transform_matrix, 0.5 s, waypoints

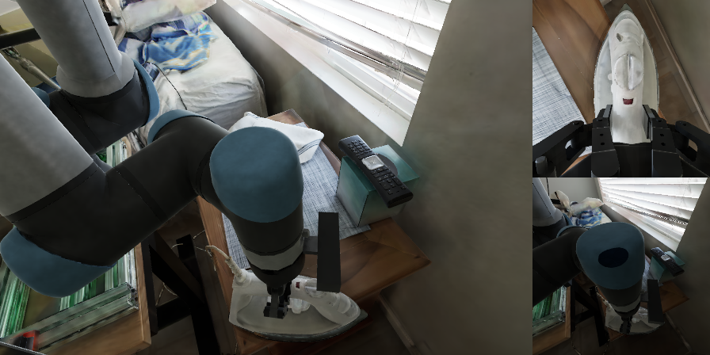R 284 -314 118, 0 0 -100, -53 -85 0, 32. Camera 248 -468 559, 18 65 -74, 91 -39 -13
matrix: 0.850 -0.527 0.003 0.284 -0.527 -0.850 0.002 -0.314 0.001 -0.003 -1.000 0.118; gripper: 0.032

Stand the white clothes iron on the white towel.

matrix: 0.850 -0.527 -0.001 0.290 -0.527 -0.850 0.002 -0.292 -0.002 -0.001 -1.000 0.167; gripper: 0.000
